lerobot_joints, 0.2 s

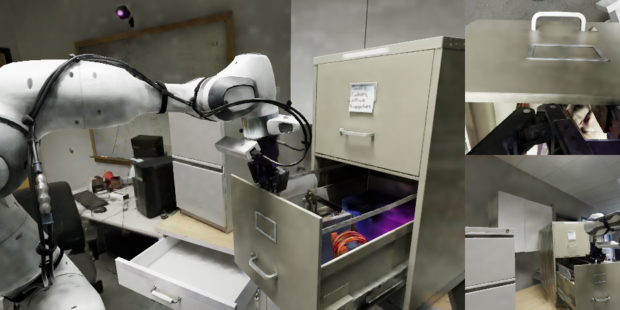R joints -11 -22 -20 -114 -8 102 -1, 397 -276 404, 12 -8 -99, 46 89 -2, 31. Camera -190 -546 674, 81 53 -23, 54 -84 -4
{"j1.pos": -10.6, "j2.pos": -21.5, "j3.pos": -19.7, "j4.pos": -114.3, "j5.pos": -8.2, "j6.pos": 102.0, "j7.pos": -0.8, "grip.pos": 37}

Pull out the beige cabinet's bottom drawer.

{"j1.pos": -11.9, "j2.pos": -31.9, "j3.pos": -17.5, "j4.pos": -121.6, "j5.pos": -9.5, "j6.pos": 95.0, "j7.pos": 1.4, "grip.pos": 38}
